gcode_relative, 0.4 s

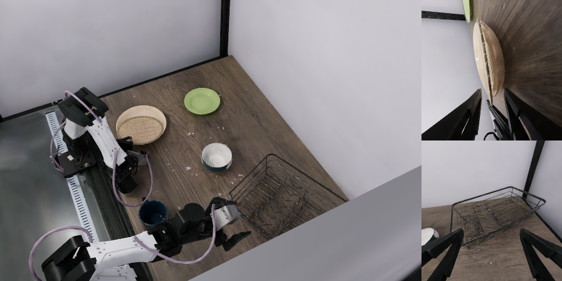R 344 -301 196, 96 -5 -28, -8 -99 -10, 88. L 171 223 44, 52 75 -41, -28 -31 -91, 35. Camera 38 -725 1232, 28 55 -79, 89 -45 0

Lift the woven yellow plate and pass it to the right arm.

T2 G91 G1 X1.2 Y-0.1 Z0.1 A0.0 B0.3 C0.1 S35.4
